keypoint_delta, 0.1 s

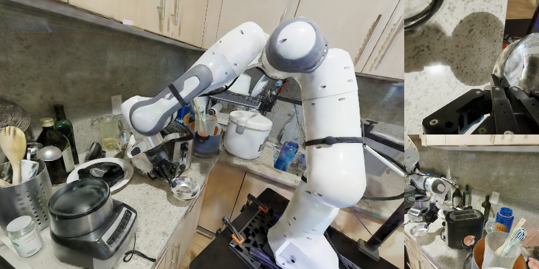R -42 454 490, 53 84 -14, 79 -55 -27, 4. Camera 523, 7 42 91, 99 -16 0

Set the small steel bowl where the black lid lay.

R485513500497500497491505500
